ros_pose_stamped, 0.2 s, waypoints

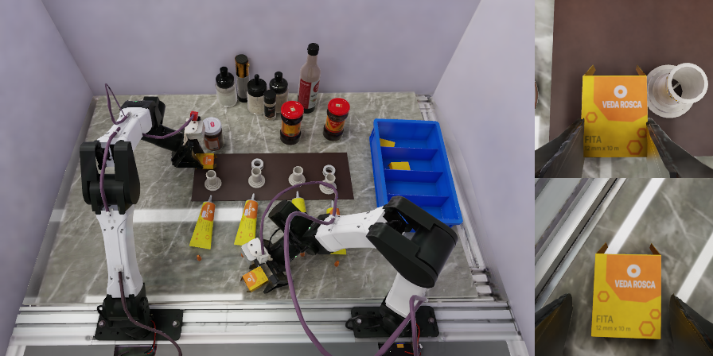R 106 19 22, -45 74 -51, 86 51 -1, 67. L 445 185 63, -2 -83 -55, -100 0 3, 42. Camera -181 1 957, 53 -1 -85, -1 -100 0
right_pose: {position: {x: 0.1061, y: 0.0193, z: 0.0221}, orientation: {x: -0.430, y: -0.754, z: -0.240, w: 0.434}}
right_gripper: {position: 0.0667}
left_pose: {position: {x: 0.4448, y: 0.1851, z: 0.0635}, orientation: {x: 0.629, y: -0.616, z: 0.324, w: 0.345}}
left_gripper: {position: 0.0418}

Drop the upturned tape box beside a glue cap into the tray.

right_pose: {position: {x: 0.1097, y: 0.0213, z: 0.0224}, orientation: {x: -0.431, y: -0.755, z: -0.247, w: 0.428}}
right_gripper: {position: 0.0677}
left_pose: {position: {x: 0.4569, y: 0.1817, z: 0.0567}, orientation: {x: 0.637, y: -0.638, z: 0.314, w: 0.298}}
left_gripper: {position: 0.0000}
